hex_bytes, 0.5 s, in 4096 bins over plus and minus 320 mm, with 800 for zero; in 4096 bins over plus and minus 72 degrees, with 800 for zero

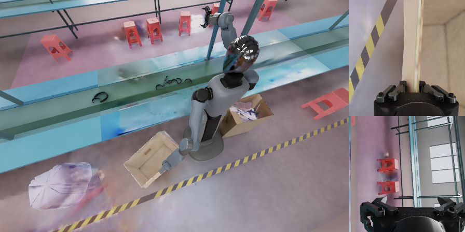R 234 527 1282, -49 27 83, -3 -96 29, 103. L -104 1411 96, -14 99 0, -67 -9 74, 22. Camera 1150, 0 89 46, 100 0 0

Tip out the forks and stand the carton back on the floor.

8008008008008008000117FC8037FF80C8078047F1
